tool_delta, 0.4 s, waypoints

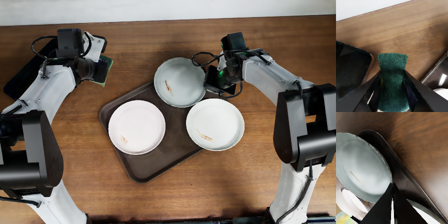R 132 757 381, -34 93 15, 91 37 -20, 3. L -225 699 423, 10 84 53, 97 2 -23, 43. Camera 789, 0 93 36, 100 1 0

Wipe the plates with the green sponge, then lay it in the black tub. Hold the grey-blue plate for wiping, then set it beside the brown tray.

R500500500500501499497 L525568490496505514495
